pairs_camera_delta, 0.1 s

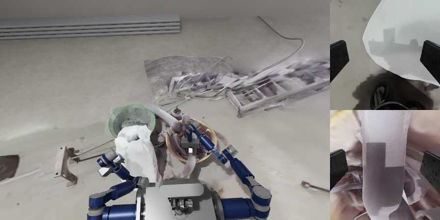R 228 354 1282, 20 69 70, -96 1 26, 86. L -342 410 1100, 2 40 92, 72 -64 27, 86. Camera 1510, -2 -65 -76

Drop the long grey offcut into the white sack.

R: position x=+0 y=+0 z=+0 rotation rx=-0.1 ry=-0.1 rz=-0.1 grip=+1 | L: position x=+0 y=+0 z=+0
